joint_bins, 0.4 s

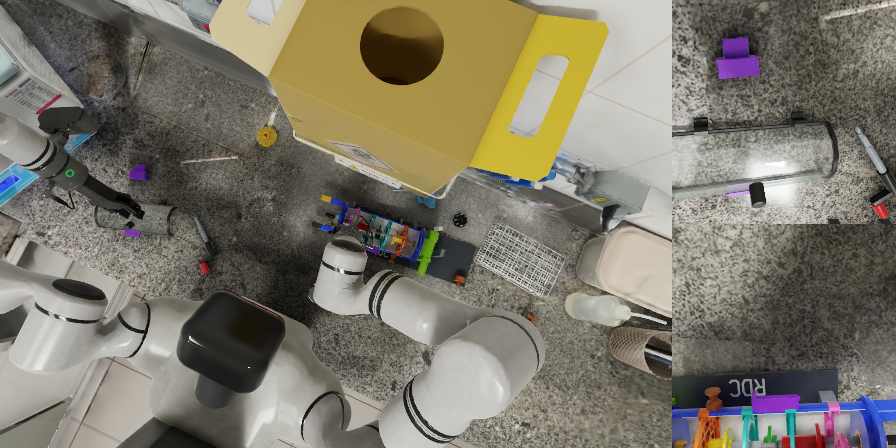R joints -67 -59 7 -115 -81 -51 -266, 298 -84 118, 26 3 -96, -8 100 0, 4. L joints 1 -42 84 93 64 107 -203, 140 357 144, -20 -36 -91, 31 -90 29, 30. Camera 216 -84 933, 10 4 -99, 41 -91 0

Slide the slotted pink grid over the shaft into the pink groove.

128 128 128 128 128 128 128 0 148 135 123 160 151 114 117 126
